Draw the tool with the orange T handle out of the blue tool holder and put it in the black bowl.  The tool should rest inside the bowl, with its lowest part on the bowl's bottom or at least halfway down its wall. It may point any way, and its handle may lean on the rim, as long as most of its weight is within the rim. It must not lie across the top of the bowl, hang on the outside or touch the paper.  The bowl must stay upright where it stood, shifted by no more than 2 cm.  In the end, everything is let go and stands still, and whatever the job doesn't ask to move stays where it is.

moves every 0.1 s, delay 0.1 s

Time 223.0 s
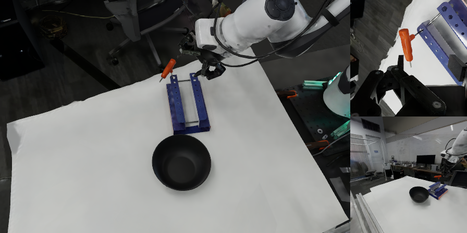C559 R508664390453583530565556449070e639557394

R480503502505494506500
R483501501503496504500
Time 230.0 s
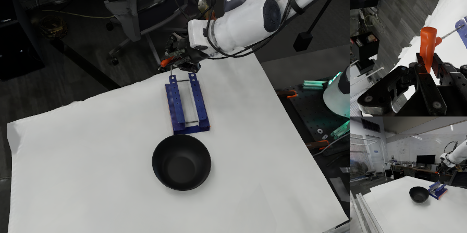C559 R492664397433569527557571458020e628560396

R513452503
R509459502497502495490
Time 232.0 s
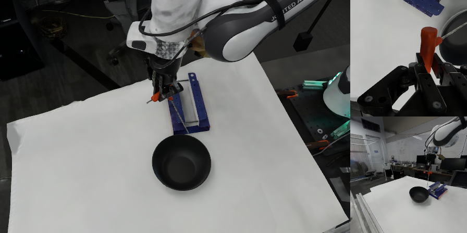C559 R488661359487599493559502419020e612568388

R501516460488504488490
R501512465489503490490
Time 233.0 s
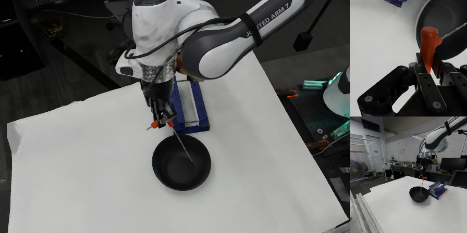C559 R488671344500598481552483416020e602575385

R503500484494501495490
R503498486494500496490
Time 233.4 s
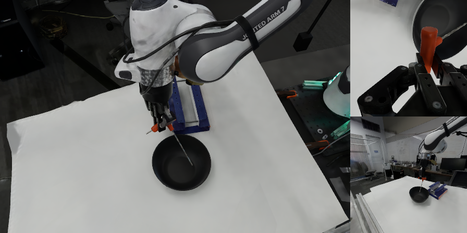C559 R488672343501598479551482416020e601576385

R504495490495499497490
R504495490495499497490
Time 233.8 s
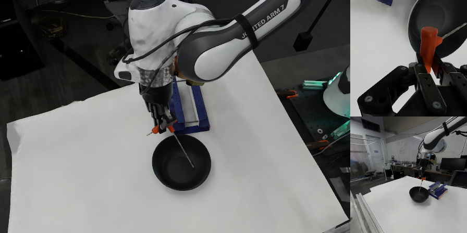C559 R489671341502597477550479416020e601577385

hold
hold
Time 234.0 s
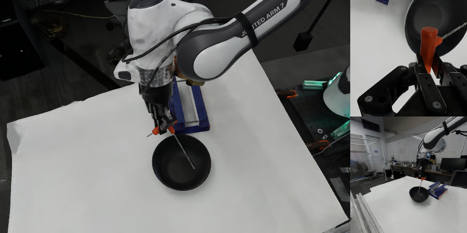C559 R489671340503597475550477416020e601577385

hold
hold
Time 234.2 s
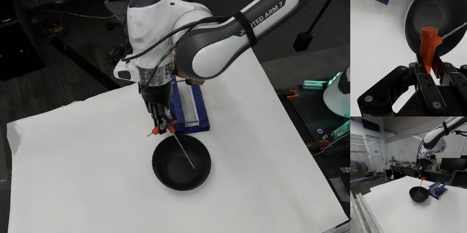C559 R489671340503597475550477417020e601577385

hold
hold
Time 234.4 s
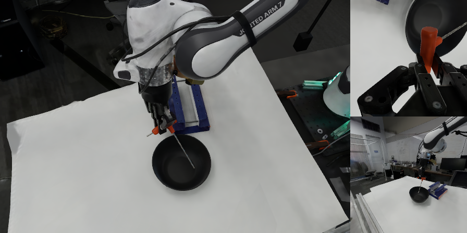C559 R489671340503597475551477417020e601577385

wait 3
R500508500
R501516500
R502527498
R502533496
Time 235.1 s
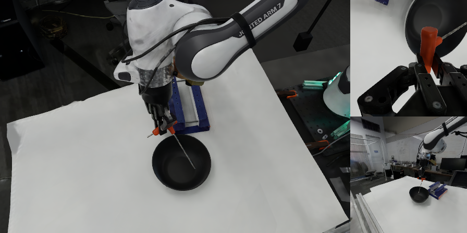C559 R489673340504597475551476417020e600577385

R502534495
R504530495
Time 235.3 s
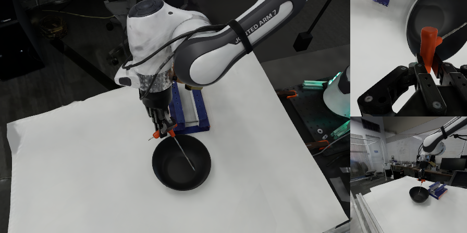C559 R489679340505597475551476417020e598579385

R504524495
R505519496
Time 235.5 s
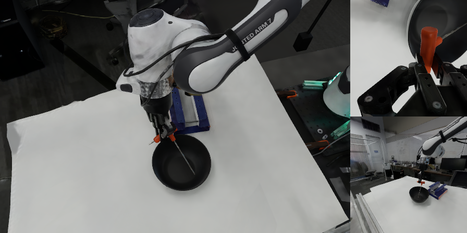C559 R489682339505597475550476417020e597580384

R505514496
R505512497
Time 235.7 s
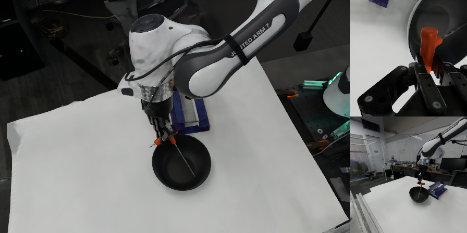C559 R490684339505597475550476417020e597581384

R504511497
R504511497
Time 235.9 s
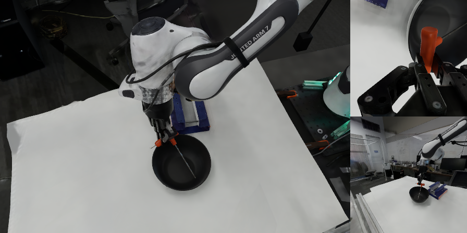C559 R490686338505597475550476417020e597581384

R504512497
R504511497
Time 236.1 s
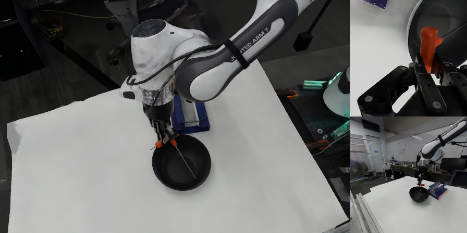C559 R490687338505597475550476417020e597581384

R504509498
R503506498
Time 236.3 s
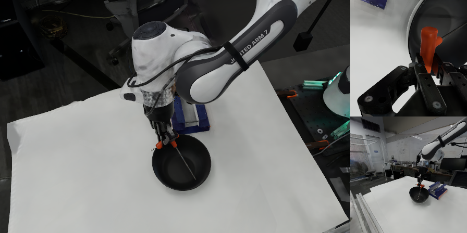C559 R490688338505597475550476417020e596581384

R503504499
R503503499
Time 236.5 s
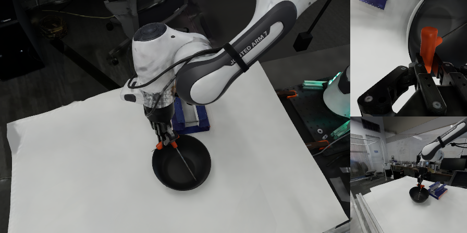C559 R491688337505597475550476417020e596581384

R503503499
R503502499
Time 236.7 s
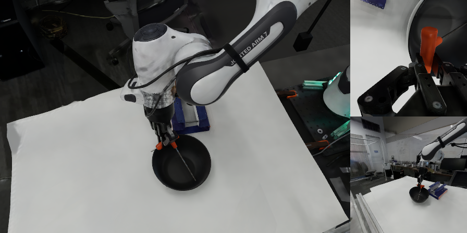C559 R490689337504597474550476417020e596581384

R503501500
R503498502
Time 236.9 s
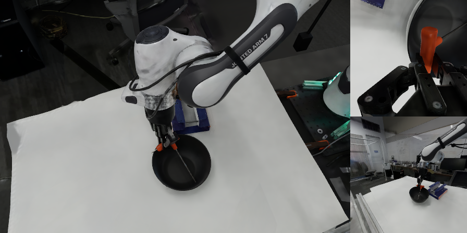C559 R491690336504597474551476417020e596581383

R502497503
R502496503
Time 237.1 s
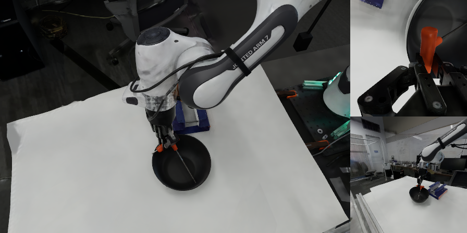C559 R491690336503597475551476417020e596581383

R501497502
R501498501
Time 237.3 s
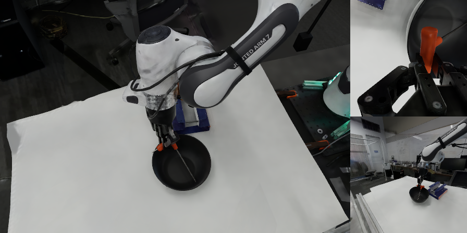C559 R491690337503597475550477417020e597581383

hold
hold
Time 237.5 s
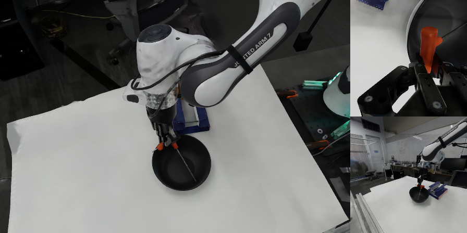C559 R491689337503597475550477417020e597580383

hold
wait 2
R500501500500500499517
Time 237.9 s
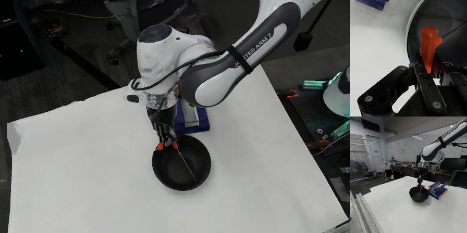C559 R491689337503597475551477417020e597580383

R500501500500500499517
R500501500500500499517
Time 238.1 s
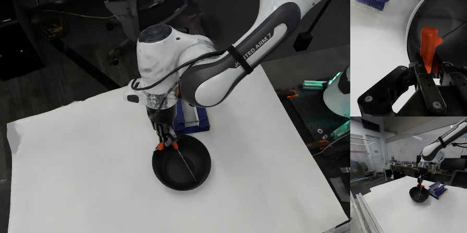C559 R491689337503597475551477417023e597580383

R500501500500500499511
hold
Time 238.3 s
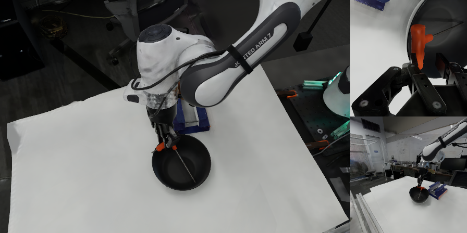C559 R491689337503597475550477417036e597580383

hold
hold
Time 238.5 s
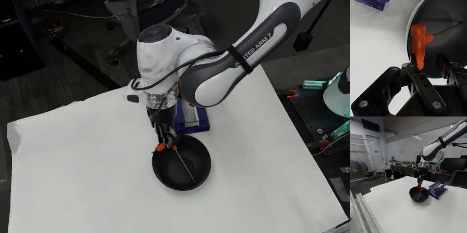C559 R491689337503597475550477417037e597580383

hold
hold
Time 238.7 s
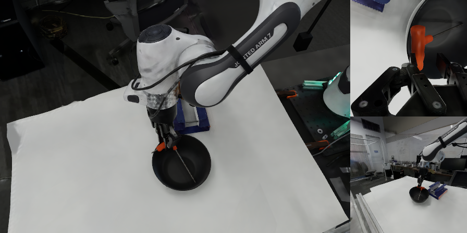C559 R492689337504597475550477417037e597580383

R498500499
R498500499
R497500499
R497491500500500500512
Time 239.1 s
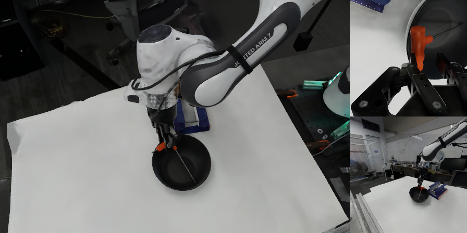C559 R492689337504597475550477417037e597580383

R497482502500500500512
R497467504500500500537
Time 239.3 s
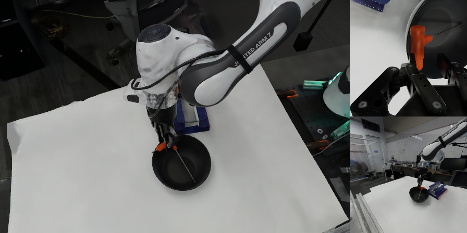C559 R492688337504597475551476417044e597580383

R499455506500500500528
R500445508500501501539
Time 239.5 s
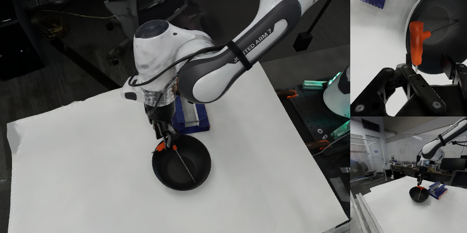C559 R491685337504597475551476417054e598580383

R502439510500501501530
R503455509500501500521
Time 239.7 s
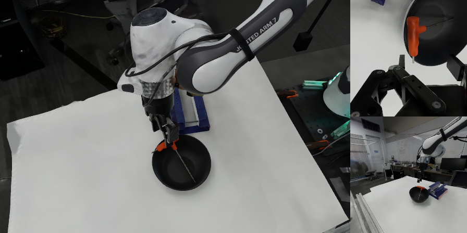C559 R490677338504597474552476418071e600578384

R504474507501502500512
R504491505
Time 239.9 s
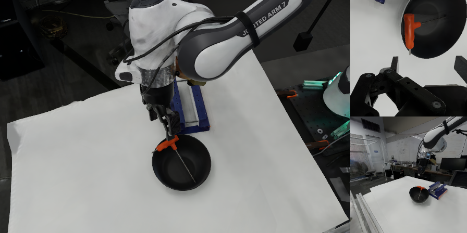C559 R490669339503597474552476418086e602576385

R503500503
R503502503
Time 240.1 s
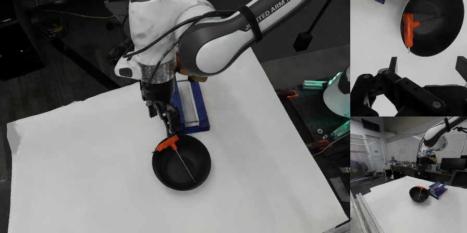C559 R490668339503597474552476418088e602575385

R503502503
R503502503
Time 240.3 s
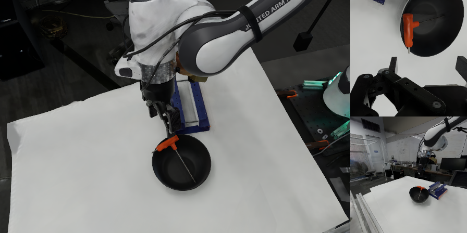C559 R490668339503597474551476417088e602575385

R503502503
R502501503
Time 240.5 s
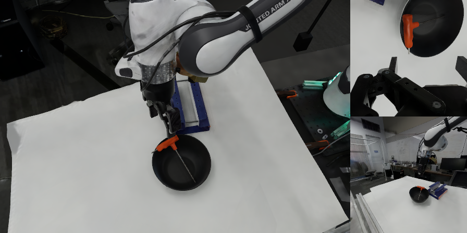C559 R490668339504597474550476417088e602575385

R501500503
R500499502
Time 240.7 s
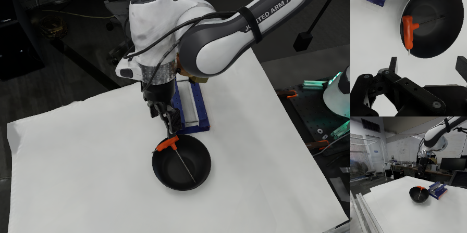C559 R491669339504597474550476417088e602575385

R500498501
R500498500
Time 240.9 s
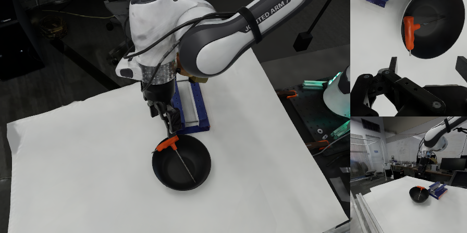C559 R491669340504597475550476417088e602575385

hold
hold
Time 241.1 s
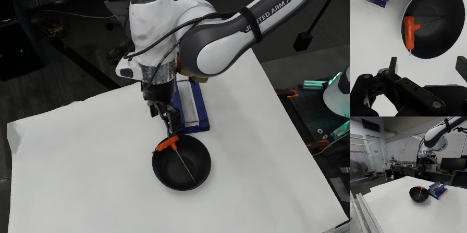C559 R491668340504597475550477417088e603575385

hold
hold
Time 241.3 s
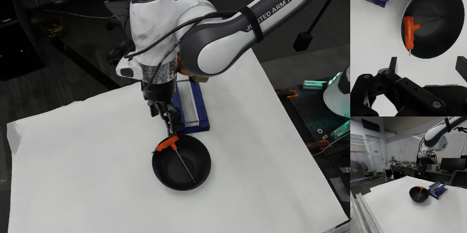C559 R491668340504597475550477417088e603575385

hold
hold
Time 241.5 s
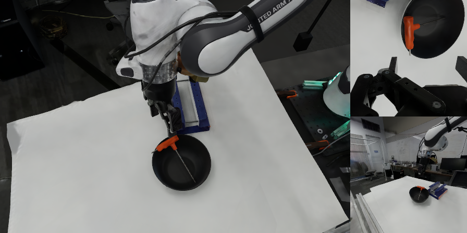C559 R491668340503597475550477417088e603575385

hold
hold
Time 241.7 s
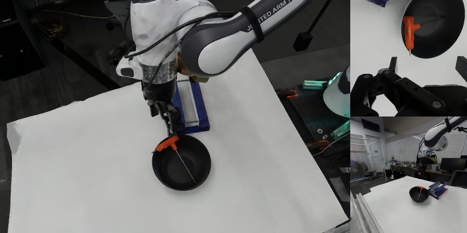C559 R491668340503597475550477417088e603575385

hold
hold
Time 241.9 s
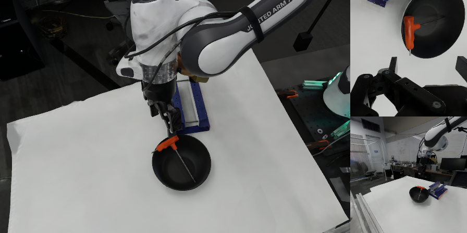C559 R491668340503597475550477417088e603575385

hold
hold
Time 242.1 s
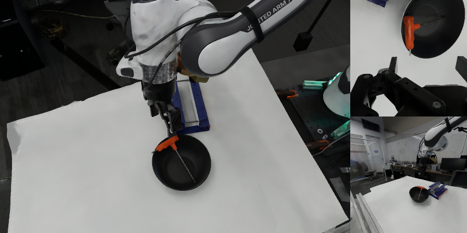C559 R491668340503597475550477417088e603575385

hold
hold
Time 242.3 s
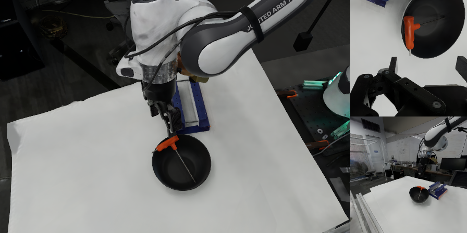C559 R491668340503597475550477417088e603575385

hold
hold
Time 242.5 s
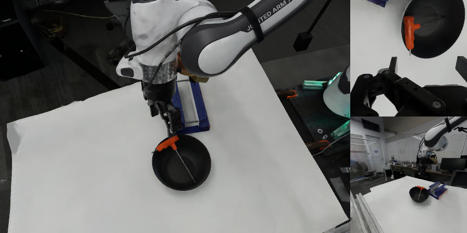C559 R491668340503597475550477417088e603575385

hold
hold
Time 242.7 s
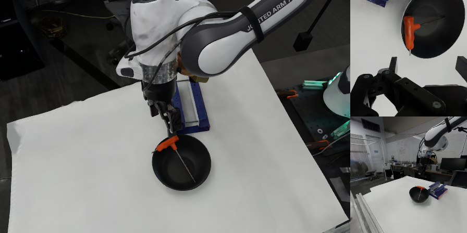C559 R491668340503597475550477417088e603575385

done
